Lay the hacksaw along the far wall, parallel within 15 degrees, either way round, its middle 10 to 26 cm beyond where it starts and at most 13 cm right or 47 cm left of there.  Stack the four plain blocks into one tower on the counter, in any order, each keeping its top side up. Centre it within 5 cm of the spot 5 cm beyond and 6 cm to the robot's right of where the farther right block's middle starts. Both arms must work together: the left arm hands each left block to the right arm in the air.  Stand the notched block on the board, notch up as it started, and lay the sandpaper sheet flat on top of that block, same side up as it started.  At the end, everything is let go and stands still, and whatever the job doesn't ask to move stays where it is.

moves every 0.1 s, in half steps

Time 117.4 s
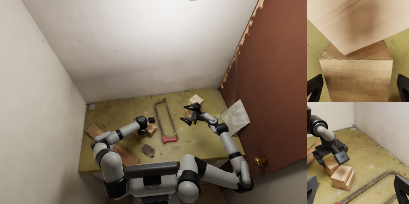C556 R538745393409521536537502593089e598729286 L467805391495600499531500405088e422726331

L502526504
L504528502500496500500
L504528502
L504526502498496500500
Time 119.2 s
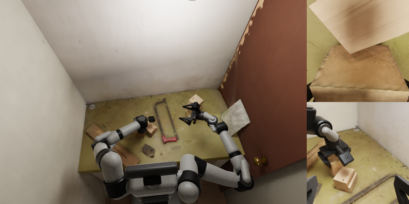C556 R536743392407521532533501594089e599727288 L467801392495600500533502406078e421725331

R463476489502484500500 L490398495499502486490
R457478484500480500500 L503398494503504470490
R453474484502478500500 L512412497504506456490
R453470486502478500500 L518432496504510450490
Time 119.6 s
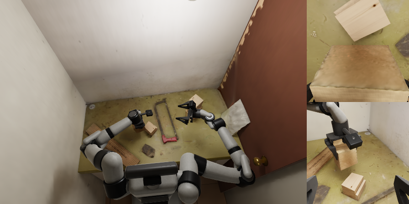C556 R529738390404520520521502598089e600723292 L469781393518598505529499404078e411721326

R455472486502480500500 L528450484501512448490
R461474486502482500500 L532458481499512448490
R465484489502486500500 L533452487503512446490
R468492493500488500500 L535450489503514444490
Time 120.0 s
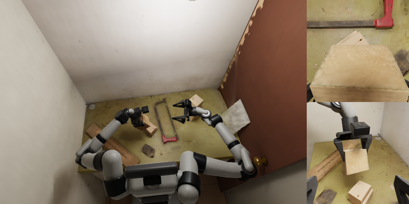C556 R522735388402520510510501599089e601717298 L475770393554584506520494402078e405730315

R474500496500494498500 L537450487503514444490
R480500500 L537450485501514446490
R484502503 L541446486503516444490
R488504503e501472514 L543440488505516442490
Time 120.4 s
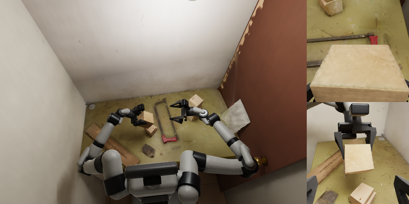C556 R518735388402520508508501600089e601713301 L481760392581558503509494401078e406740308

R488502501 L541440492505516442490
R490506501 L539442491505516444490
R492512501 L539442493505514446490
R490510501 L535440493505514448490
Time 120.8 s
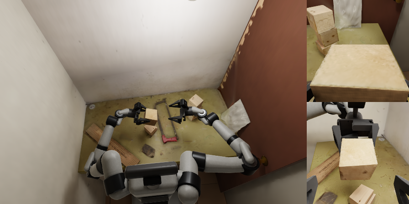C556 R516735388403521508508500600089e601709303 L488750391597525498498497400078e413749306

R490506503 L529446495504512456490
R490506501 L523456494503510464490
R494502501 L512472495504508480490
R496500502 L504482496503506492490
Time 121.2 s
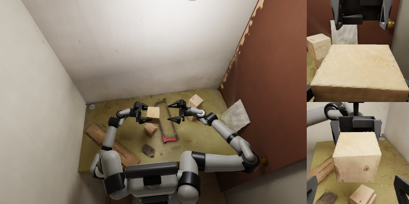C556 R515736388403521508508501600089e601706305 L492745391600507494494499400078e419754306

L500488496
L502488496
L502488496
L502488496
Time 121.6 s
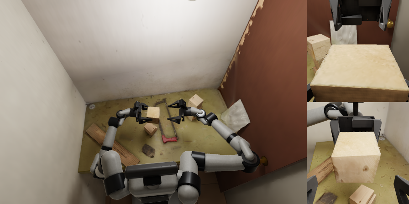C556 R515736388403521508509501600089e601706305 L492744390600507493493499400078e419754306

L500490498
L500492498
L500496500
hold
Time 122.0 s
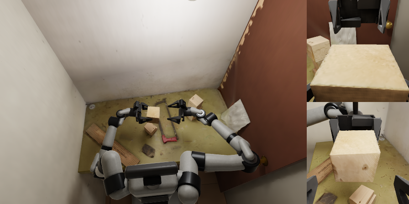C556 R515736388403521509509500600089e601704306 L492743390600506492492500400078e419754307

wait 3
R478520500
R456540500
R450552496496496496500
R456550496494498495500
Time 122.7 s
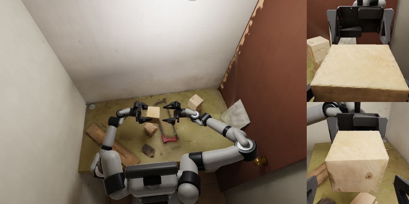C556 R506741388402520508508500600089e597694315 L492743390600506492492500400078e419754307

R468534501
R474522502
R478514504
R477514506
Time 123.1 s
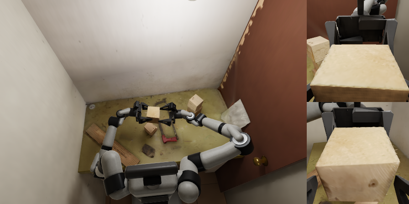C556 R501744389403521508509501600089e594692321 L492743390600506492492500400078e419754307

R478514504
R478512504
R488508503500500500472e484490521
R496504504500500500472e491492513
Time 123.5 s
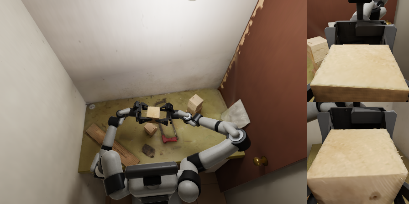C556 R497746389402520508509501600080e591691325 L492743390599506492492500400078e419754307

R502506500500498500482
R502504500500498498482
R502504502500500498482
R502502502
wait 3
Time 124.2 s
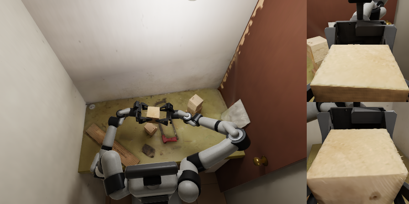C556 R497746389402520508509501600080e591691325 L492743390599506492492500400078e419754307

L500500500500500500514
L500500500500500500513
L500500500500500500511
R498496496
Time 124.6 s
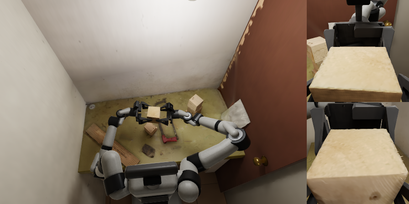C556 R498747390403522509509501600080e591691325 L492743390599506492492500400089e419754307

R496496496
R496496496
R498498496
L482502500
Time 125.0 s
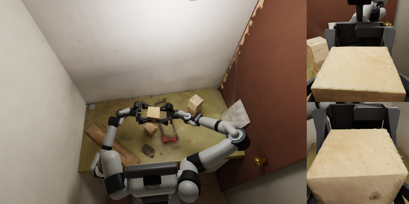C556 R497746389403521509509501600080e591691325 L492742390600506492492500400089e419753307

L464500503
R530500497 L437500504500498502500
R561500493 L419506503
R599494521500514502490e540518439 L436534502490484519500e444470473
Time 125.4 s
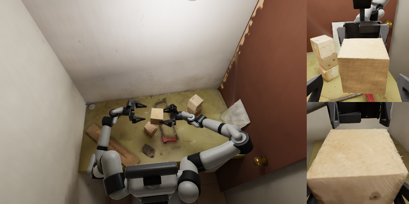C556 R505749388403522509509503600080e594693320 L480742392600507495495500400089e415752305

R614484546504526502490e540526431 L462560499483470537500e439470460
R620480569504536500490 L489576493478464544500
R621478579506542501490 L501578492478464544500
R619476581506542501490 L503578494480464544500
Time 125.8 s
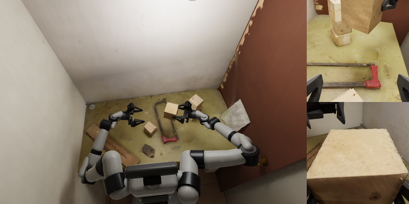C556 R529750398407522531532504595080e600696310 L477754392592535517522489403089e407748299

R619474585506542501490e503484490 L503576490480466544500
R619470587508542501490e498482498 L503574492480464544500
R621478583506544501490 L503572494480464544500
R622492575502544500490 L502564496484464543500
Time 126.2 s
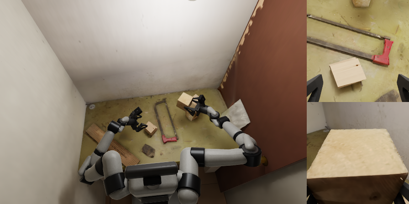C556 R552747414420521556558502582080e600696308 L477771390570565530550485415089e407747300

R624496573500542498490 L504560500484464543500
R609500566502538500490 L508558499484466541500e548514547
R595510557502534502490 L508554501484466541500e562522548
R558538527500522504490e494600481 L504558502485468537500
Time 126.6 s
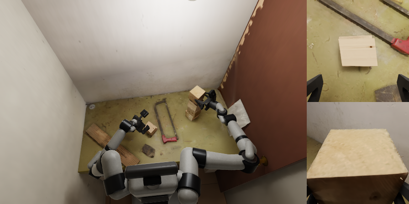C556 R572749425435523573574500567080e601708305 L477783390539585535572494431089e416750308

R523546514497510506490 L514558501487472531500
R497506512506502503490 L512546505492484519500
R505506509 L514536503495496508500
R504506504500502502514 L509526507
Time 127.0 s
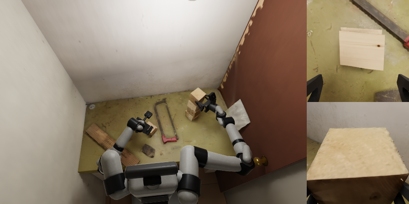C556 R573753426436521574576501565080e600717304 L478792391526591534580500439089e425754312

R504504502500502502511 L505526509
R504504500500500500510 L508514503e495492506
R506504501 L504506502e493492505
R506504501
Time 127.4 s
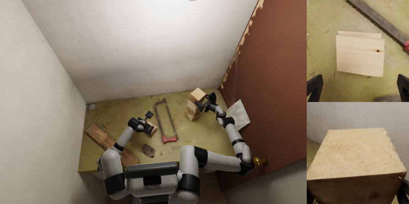C556 R573753426436520575576500565089e599717304 L480794392527590534579499439089e425753312

R502504500 L496504500
R502504500 L496504498
L498504498
hold
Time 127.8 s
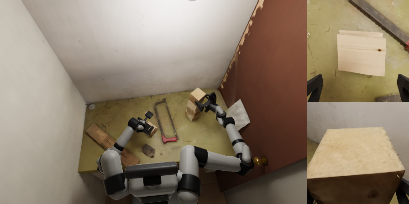C556 R573754426437520575576500565089e599717304 L480794392526590534579500439089e425753312

hold
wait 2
R511496485 L509524507
R525494472 L519546512
R529496462 L519550510
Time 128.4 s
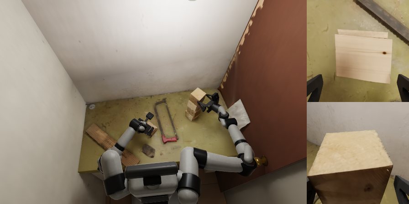C556 R577750424437518576577499564089e601715301 L481801393525591534579501439089e426753313

R524506456494498497500 L521532512
R532518435492498499500e491580421 L515524511
R548530418492500503500 L511520511
R553522426493504505500 L511516511
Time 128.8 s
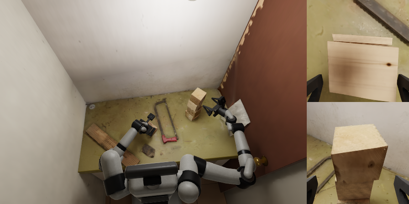C556 R585749413437521575576500565089e600724290 L482806395524591534580501440089e428753314

R541502445 L511516509
R519496472 L513518509
R503502490e491522491 L513520507e503490514
R496506498e492520499 L513518509e501490514
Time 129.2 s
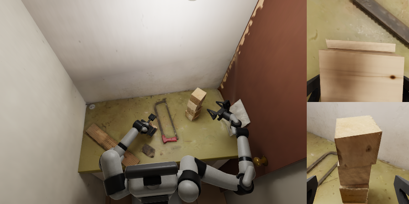C556 R590750408437522575577501564089e598729284 L484811396525591533579500439089e429753315

R494498499 L507514511
R494488501 L503508508500502500472
R494492501 L508498505500502498472
L506494505500502498483
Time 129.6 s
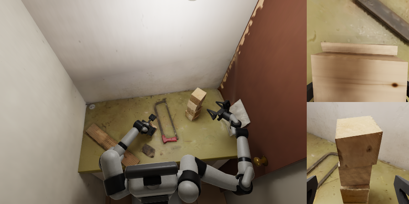C556 R589749408437521575577501564089e597731284 L484813397525591533579501439078e429752317

L506494503500500498484
L506494503500500498484
L506496503500500498484
L504496502
L504496502
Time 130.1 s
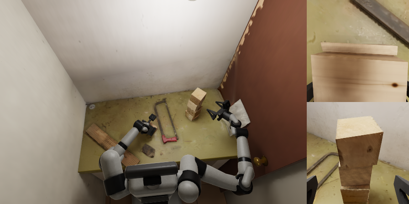C556 R589749408437521575577501564089e597731284 L485813397525591533579501439078e429752317

hold
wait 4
L498468500
L496436500
L453432486
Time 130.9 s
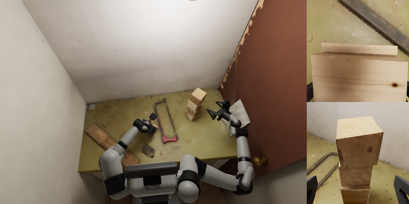C556 R589749408437521575577501564089e597731284 L486805396528590532578498437078e427751316

L402450471
L358492445499496506490
L352514430495496506490
L364512429
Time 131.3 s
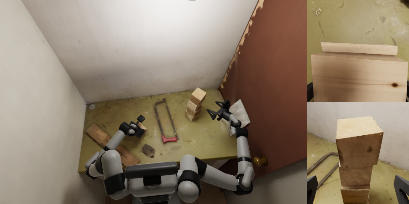C556 R589749408437521575577501564089e597731284 L463801387527590534579499439078e410746304

L365506436
L363504437
L366506432
L368508428
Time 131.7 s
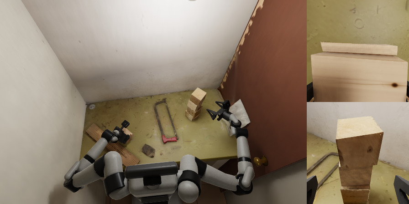C556 R589749408437521575577501564089e597731284 L436799377527590536580500439078e393730289

L370508428
L384516431496500504490e449330489
L398522433493502505490e474302544
L426536455495500508490
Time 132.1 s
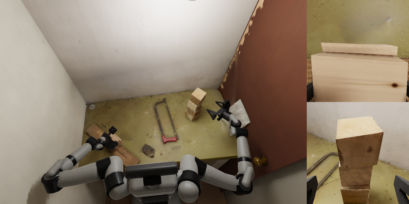C556 R589749408437521575577501564089e597731284 L418801366529589534579498439078e384705285

L446544477495500510490
L487538493
L503528494
L500514498500500502514
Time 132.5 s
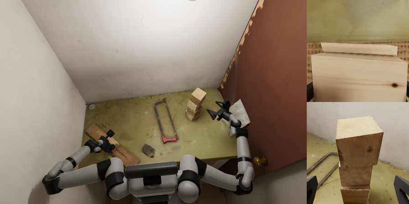C556 R589749408437521575577501564089e597731284 L414808364527591533579499439078e384707284

L496506502502498502513
L496500502502500502512
L496500502
hold
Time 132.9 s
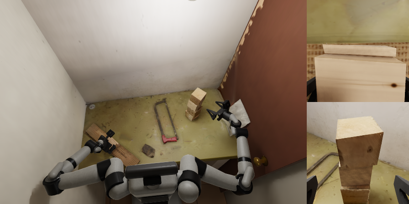C556 R589749408437521575577501564089e597731284 L414808364527590534579499439089e384709284

L496502500
L496502498
hold
hold
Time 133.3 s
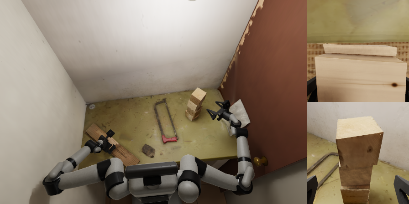C556 R589749408437521575577501564089e597731284 L414808364526590534579500439089e384707285

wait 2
L495484493
L491468489
L478444482
L478426482
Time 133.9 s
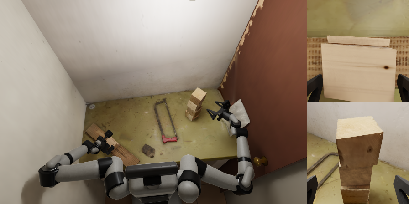C556 R589749408437521575577501564089e597731284 L412801361527590533579499439089e386691290

L499402484499514508500
L525386490501528512500
L567404494499542512500
L583434491497552516500
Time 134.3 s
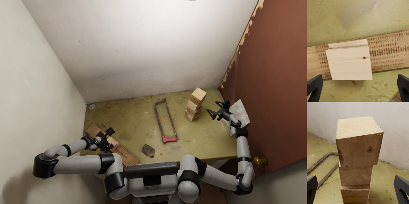C556 R589749408437521575577501564089e597731284 L419783358525593528564505424089e392671293

L597468489495556516500
L599482493497554516500
L624488507499560514500e474628480
L652470532507572515500e495602530
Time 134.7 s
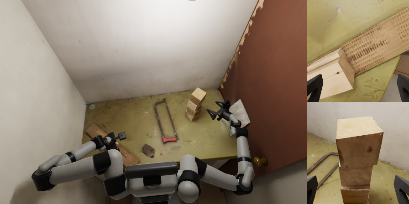C556 R589749408437521575577501564089e597731284 L434783353521597513533506406089e388685286

L640470531507568515500
L615480518503560514500
L604500501499556514500
L605512493497554516500
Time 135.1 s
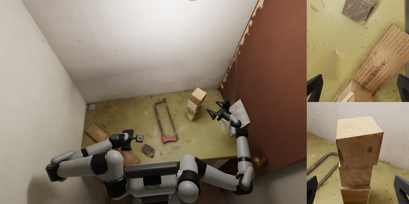C556 R589749408437521575577501564089e597731284 L457781355515599507490509401089e391699298

L605530497497554516500e546544592
L600544501497554516500e559536600
L596560503499554516500
L596572503499552514500
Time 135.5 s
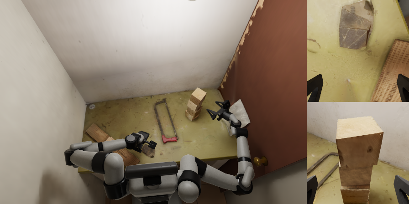C556 R589749408437521575577501564089e597731284 L475792356504600502455504411089e401708315

L573564493497540512500
L553544493497528508500
L526518496498514504500
L504508496
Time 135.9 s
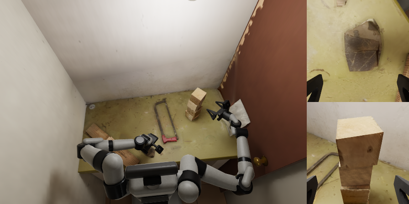C556 R589749408437521575577501564089e597731284 L484800356501600501441502419089e409715323

L498500496
L498500496
L499502494
L499500494
hold
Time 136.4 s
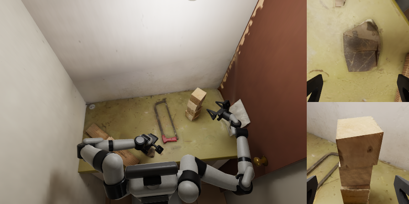C556 R589749408437521575577501564089e597731284 L484800355500600500441501420089e409715323

hold
hold
hold
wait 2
L498530502500504500500
